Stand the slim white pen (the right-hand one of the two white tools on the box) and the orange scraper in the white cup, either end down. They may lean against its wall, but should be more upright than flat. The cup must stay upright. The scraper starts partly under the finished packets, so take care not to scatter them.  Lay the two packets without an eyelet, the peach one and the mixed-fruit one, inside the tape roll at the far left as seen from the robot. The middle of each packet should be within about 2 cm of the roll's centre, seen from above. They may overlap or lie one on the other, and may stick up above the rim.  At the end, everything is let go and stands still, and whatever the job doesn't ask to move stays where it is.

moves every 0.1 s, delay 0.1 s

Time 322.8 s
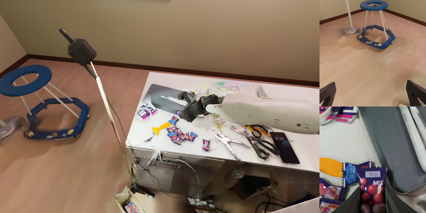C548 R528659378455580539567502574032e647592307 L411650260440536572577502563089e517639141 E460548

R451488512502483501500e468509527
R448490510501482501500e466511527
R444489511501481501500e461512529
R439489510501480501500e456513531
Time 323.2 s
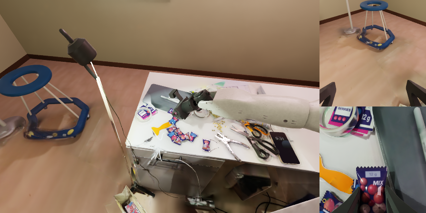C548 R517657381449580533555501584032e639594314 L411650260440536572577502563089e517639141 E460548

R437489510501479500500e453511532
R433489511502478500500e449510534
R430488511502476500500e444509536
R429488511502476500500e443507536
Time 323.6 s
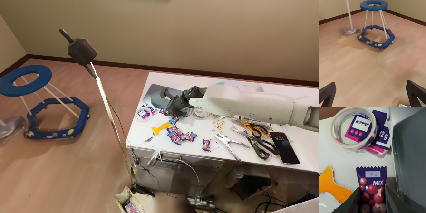C548 R507657381445580526544501590032e632596319 L411650260440536572577502563089e517639141 E460548

R431489511501477500500e442505535
R435490510501478500500e444503533
R440490510501480500500e448501530
R449490509502483500500e455499526
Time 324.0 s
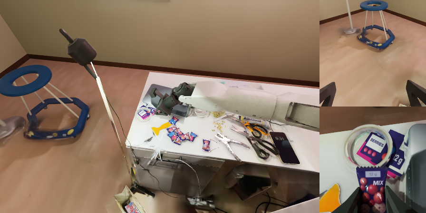C548 R494657382441580516528502596032e621598325 L411650260440536572577502563089e517639141 E460548

R457492509502486500500e461498522
R465493508502490501500e469497517
R475494508502494501500e478497512
R484494506501497502500
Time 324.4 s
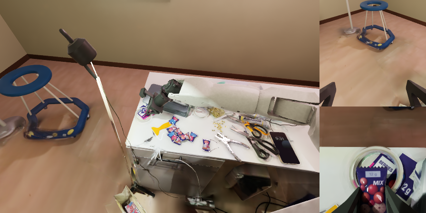C548 R482658384441580507514501599032e611598331 L411650260440536572577502563089e517639141 E460548

R492496504
R496501503
R498506502
R498503500
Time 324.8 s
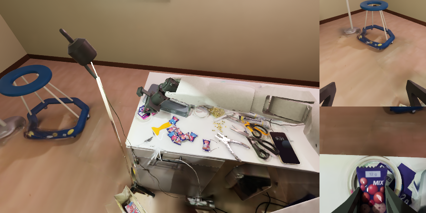C548 R479657385439579507512501599032e608598333 L411650260440536572577502563089e517639141 E460548

R497502499e499496503
R498501500e499494504
R499498502
R500495505
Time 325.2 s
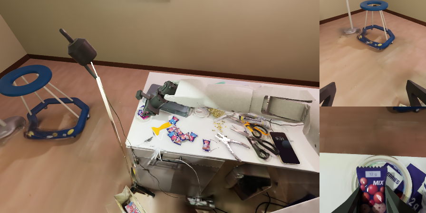C548 R478660382440580505511502599032e607598333 L411650260440536572577502563089e517639141 E460548

R500495505
R500496503
R499497503
R500497502
R500498502
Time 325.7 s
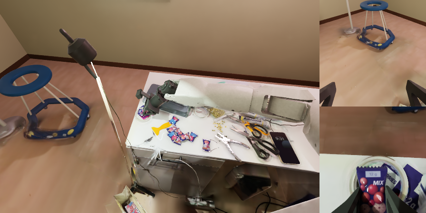C548 R478659383439579505511502599032e607597333 L411650260440536572577502563089e517639141 E460548

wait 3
R499501500
R498502501
R496505502
R494508503
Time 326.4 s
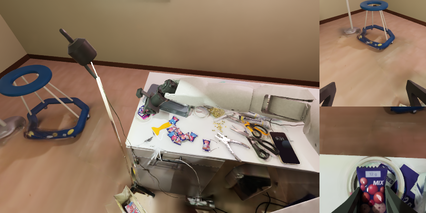C548 R479659385439579506512501599032e607597333 L411650260440536572577502563089e517639141 E460548

R493509503
R492510500
R495511499
R497509499
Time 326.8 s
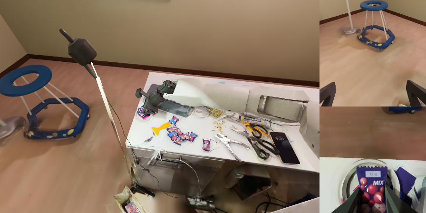C548 R477662387439579507512500599032e605599334 L411650260440536572577502563089e517639141 E460548

R498507498e497498503
R498508497e497498502
R499507499
R500504502
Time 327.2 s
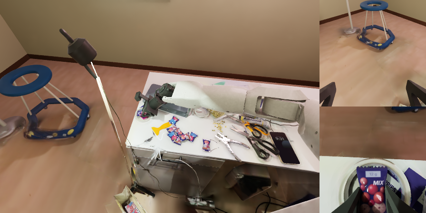C548 R476665385439579505511502599032e604599334 L411650260440536572577502563089e517639141 E460548

R500504501
R500505499
R500504499
R500504499
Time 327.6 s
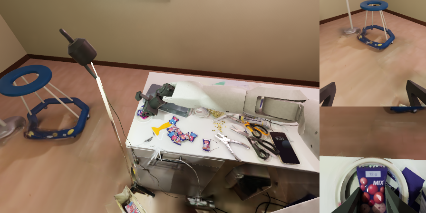C548 R476666386439579506511501599032e603599334 L411650260440536572577502563089e517639141 E460548

R500504499500499499514
R500503499500499499511
R499501499500500499506
R499501498
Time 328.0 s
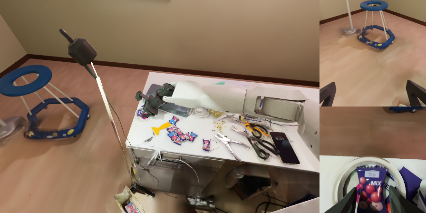C548 R477666387439579507512500599042e603599334 L411650260440536572577502563089e517639141 E460548

R499501498
hold
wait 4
R500499500
R500498500
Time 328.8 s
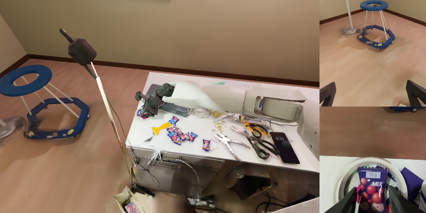C548 R476666387440579507512500599042e603599334 L411650260440536572577502563089e517639141 E460548

R500493500
R500489500
R501481500
R503476500500499501500
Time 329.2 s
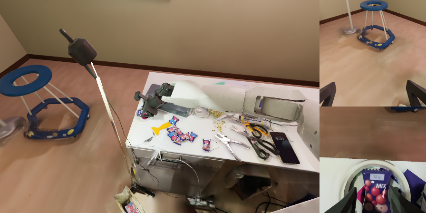C548 R475665385440580506511501599042e603598334 L411650260440536572577502563089e517639141 E460548

R511480499501496500515
R516487497501493499515
R524492493501490498509
R529495487501487497500
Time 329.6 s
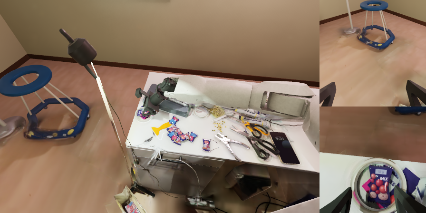C548 R479658383440580501503501600055e607594335 L411650260440536572577502563089e517639141 E460548

R533495486502485496500
R535495487502485495500
R523495494502491497500
R522495493502490496500
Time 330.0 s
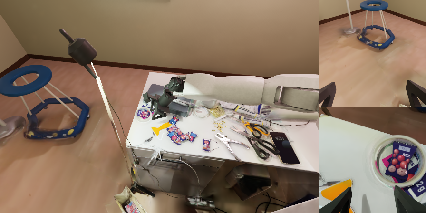C548 R490658376445583490484501599055e614587336 L411650260440536572577502563089e517639141 E460548

R528496487503486493500
R531496481503484491500
R532495486505485491500
R531494488506485491500
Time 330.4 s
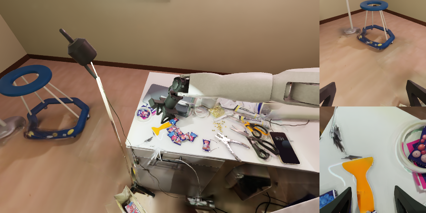C548 R500657370456588483466501594055e619582336 L411650260440536572577502563089e517639141 E460548

R531495486506485491500
R530495484506485491500
R530496485506485491500
R531496485506485492500
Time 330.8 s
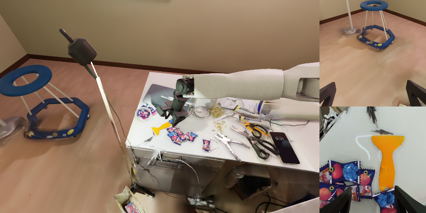C548 R512657364473595483447500585055e624576335 L411650260440536572577502563089e517639141 E460548

R531496484507485493500
R533496483507484493500
R534496482506484494500
R521497490503491497500
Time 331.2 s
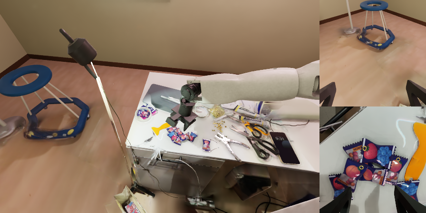C548 R526656356489599489427500568055e631570333 L411650260440536572577502563089e517639141 E460548

R523497490503490497500
R529498487505486496500
R522499485503489497500
R525499486503490497500
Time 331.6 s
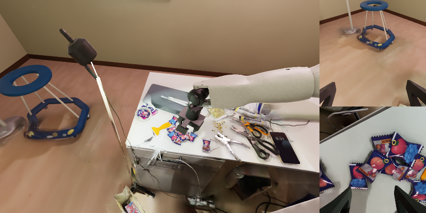C548 R534655351495600493417499555055e637565330 L411650260440536572577502563089e517639141 E460548

R531500486505486497500
R524500484503489498500
R526501486502491497500
R526501489503490498500
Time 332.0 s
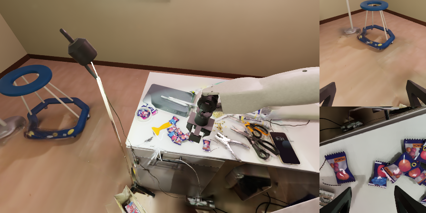C548 R544655346499600498409500542055e643560326 L411650260440536572577502563089e517639141 E460548

R520500487502490499500
R521503489502493498500
R517504492502494498500
R515504491501494498500
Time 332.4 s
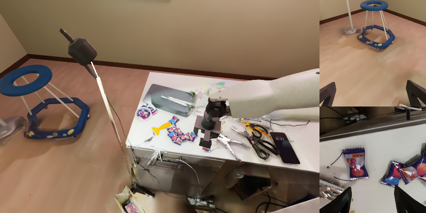C548 R550655343500600502405500530055e647556323 L411650260440536572577502563089e517639141 E460548

R510503494500496499500
R506505497
R505506497501498500500
R506508496
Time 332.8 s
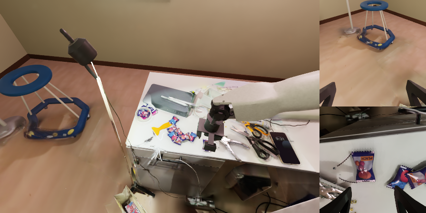C548 R553656341501600504403500526055e649555321 L411650260440536572577502563089e517639141 E460548

R505505497
R504505498
R503507499
R503506498
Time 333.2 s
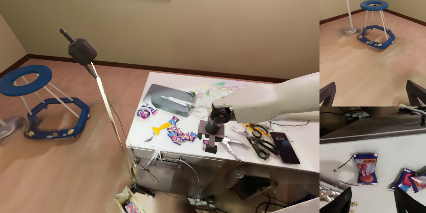C548 R554658340501600504403500525055e649555321 L411650260440536572577502563089e517639141 E460548

R503505499
R502503500
R501503500
R501502499
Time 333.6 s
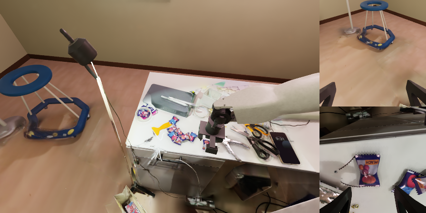C548 R555659340501600504403500525055e649555321 L411650260440536572577502563089e517639141 E460548

R501502498
R501502498
R501502499
R501501499
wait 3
R501502500500499499494
R502505499500498499494
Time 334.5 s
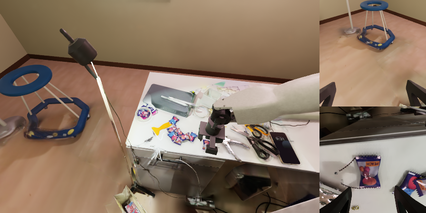C548 R555660340501600504403500525054e649555321 L411650260440536572577502563089e517639141 E460548

R501508499500497500500
R502509498
R501507499500498500500
R501506499501498499500
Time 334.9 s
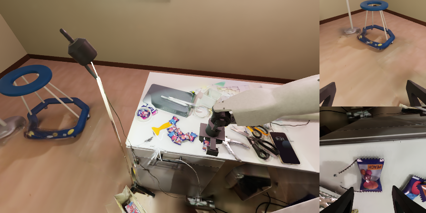C548 R556663340502600505402501522049e649556321 L411650260440536572577502563089e517639141 E460548

R501506499501498500500
R501507498500498500500
R502507499
R501507500
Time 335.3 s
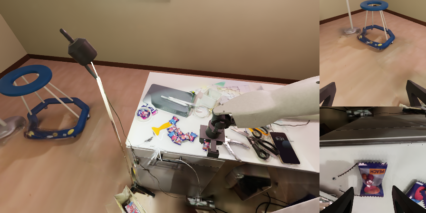C548 R556665340502600506402501519049e648557322 L411650260440536572577502563089e517639141 E460548

R500506499
R500507499
R499508499
R500506500
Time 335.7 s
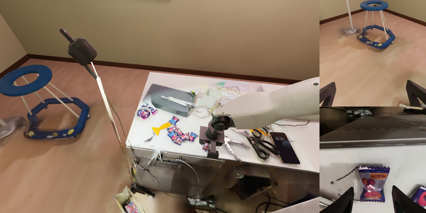C548 R556667340502600506402501519049e648558322 L411650260440536572577502563089e517639141 E460548

R500505500
R500505500
R500506500
R499506499
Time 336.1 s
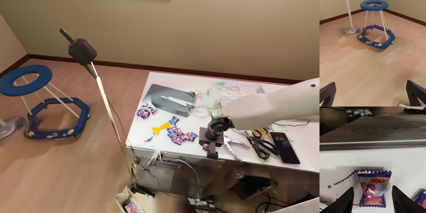C548 R556669340502600506402501519049e647559322 L411650260440536572577502563089e517639141 E460548

R499505500
R499505500
R500504500
R500500500
hold
R500500500
hold
R500499500500500500494
R500498500500500500494
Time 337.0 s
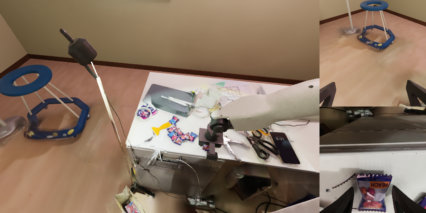C548 R556670340502600506402501518049e647560323 L411650260440536572577502563089e517639141 E460548

R500499500500500500489
R500499500500500500489
R500497501500500500489
R500495501500500500489
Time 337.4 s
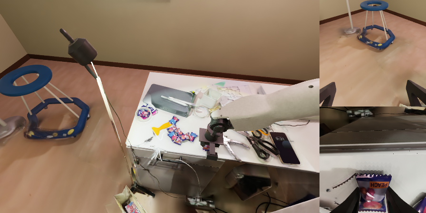C548 R556670340502600506402501518032e647560322 L411650260440536572577502563089e517639141 E460548

R500488500500500500489
R500480500500500500490
R499478502500500500494
R496478506501501500494
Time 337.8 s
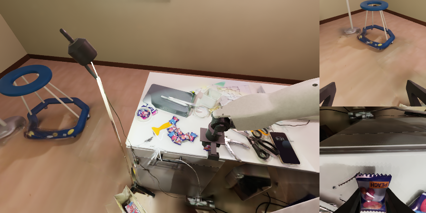C548 R557668338503600504402502518029e648558322 L411650260440536572577502563089e517639141 E460548

R489480508501502500494
R482480512501503501505
R473484517501504501500
R467489519500505501500
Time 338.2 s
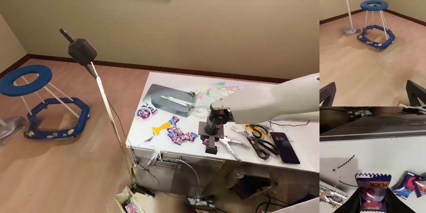C548 R554660341503600505402502521029e648557322 L411650260440536572577502563089e517639141 E460548

R471494515500504501500
R470495515500504501500
R469497518500505501500
R465497522501506501500
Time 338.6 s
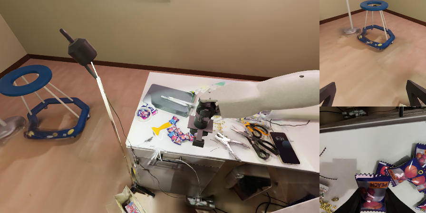C548 R544657346503600504404502526029e641563327 L411650260440536572577502563089e517639141 E460548

R462496521501505501500
R463496518500505501500
R463496519500505501500
R463496520500505501500e470524511
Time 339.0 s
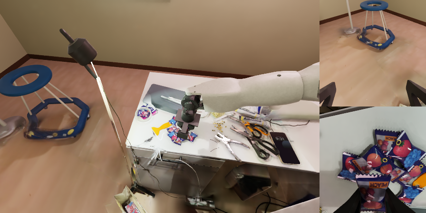C548 R530657356504600505406502535029e630571333 L411650260440536572577502563089e517639141 E460548

R462496520500505501500e469524510
R464500517500505501500
R469505513499505499500
R465500516500506500500
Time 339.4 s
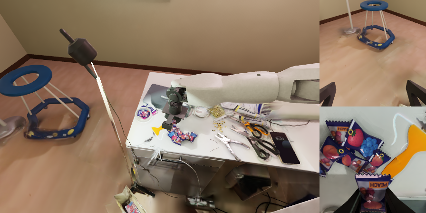C548 R516656364503600505409501542029e618579338 L411650260440536572577502563089e517639141 E460548

R463495520500506501500
R462493521501505501500
R463494520501505501500
R464495519500505501500
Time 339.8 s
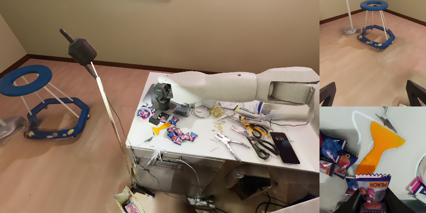C548 R504656371504600505413501549029e605585341 L411650260440536572577502563089e517639141 E460548

R463495519500506501500
R463495520500506501500
R464494519500505501500
R477495510
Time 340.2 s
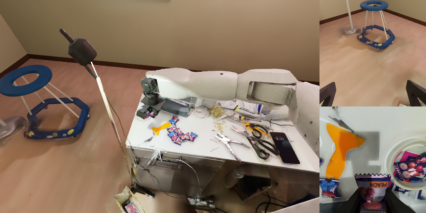C548 R493656378504600504416501555029e593588343 L411650260440536572577502563089e517639141 E460548

R481496509501502500500
R482498510500503500500
R482498514501504500500
R482498507
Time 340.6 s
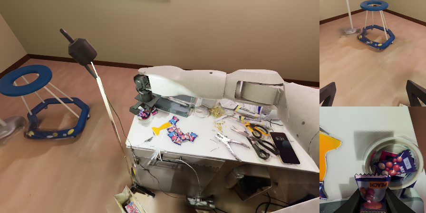C548 R485656383504600504419501559029e584589344 L411650260440536572577502563089e517639141 E460548

R485499505500501500500e485494504
R489500505500502500500e488493504
R491498507
R491497506
